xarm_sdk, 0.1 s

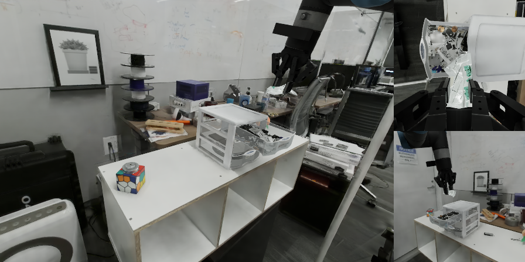R 581 -108 294, 18 0 -98, 98 -3 18, 26. Camera 288 477 375, 70 -60 -39, -63 -77 7
arm.set_servo_cartesian([580.8, -107.6, 294.3, 169.7, -0.2, 88.1])
arm.set_gripper_position(263)

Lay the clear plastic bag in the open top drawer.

arm.set_servo_cartesian([577.2, -100.3, 287.7, 169.8, -0.2, 88.1])
arm.set_gripper_position(0)
